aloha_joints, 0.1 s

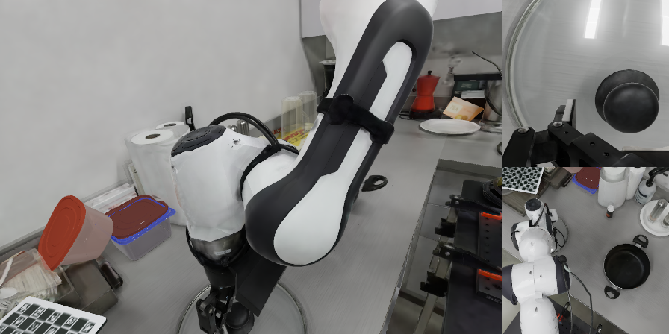R joints 36 44 5 -105 -9 147 42, 471 424 54, -1 -1 -100, -11 99 -1, 84. Camera 238 591 484, 61 -65 -44, -76 -64 -11
[0.633, 0.764, 0.095, -1.836, -0.162, 2.569, 0.735, 1.00]

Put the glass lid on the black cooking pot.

[0.634, 0.776, 0.095, -1.832, -0.162, 2.597, 0.736, 1.00]
